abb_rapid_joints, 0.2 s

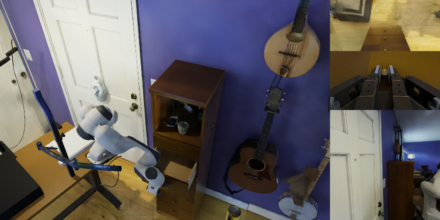R joints 41 -43 -136 -122 -11 144 29, 531 39 -592, -11 40 -91, -97 -25 1, 15. Camera 1179 -681 856, -50 59 -64, 77 64 -1
MoveAbsJ [41.4,-43.5,-136.2,-122.3,-11.1,144.4,29.4], vmax, fine, tool0;
g_MoveTo 14.8;

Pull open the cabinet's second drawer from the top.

MoveAbsJ [40.9,-43.7,-136.7,-122.0,-11.6,144.5,28.8], vmax, fine, tool0;
g_MoveTo 0.4;
